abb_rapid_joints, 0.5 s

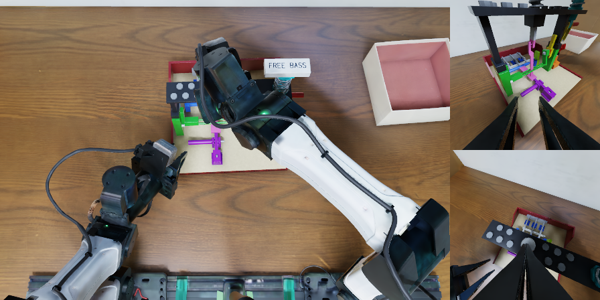R joints 44 99 90 -38 14 14, 379 45 246, 65 27 -71, 40 -92 2, 0. L joints -14 63 7 35 19 5, 286 129 115, 78 -51 -35, -54 -84 3, 31. Camera 24 27 900, 32 0 -95, 0 -100 0
T_ROB_R: MoveAbsJ [43.5,98.8,90.3,-37.9,13.7,14.4], vmax, fine, tool0;
T_ROB_R: g_MoveTo 0.0;
T_ROB_L: MoveAbsJ [-14.0,63.3,7.3,34.6,19.3,5.1], vmax, fine, tool0;
T_ROB_L: g_MoveTo 31.1;

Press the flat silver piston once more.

T_ROB_R: MoveAbsJ [43.5,98.0,90.9,-36.8,13.9,14.5], vmax, fine, tool0;
T_ROB_L: g_MoveTo 31.2;
